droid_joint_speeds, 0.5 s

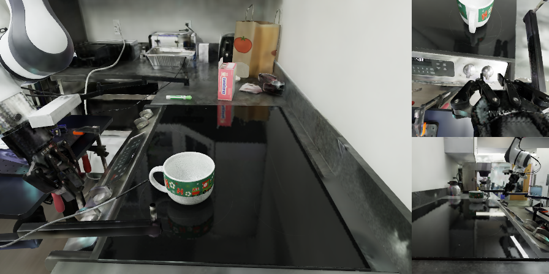R joints -24 10 -19 -146 79 160 56, 351 -330 70, 43 -1 -90, 11 -99 6, 42. Camera 661 -770 445, -4 88 -48, 100 5 0

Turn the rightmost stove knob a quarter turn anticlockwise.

[-0.07, 0.04, -0.01, 0.00, 0.14, -0.06, -0.03, 0.51]
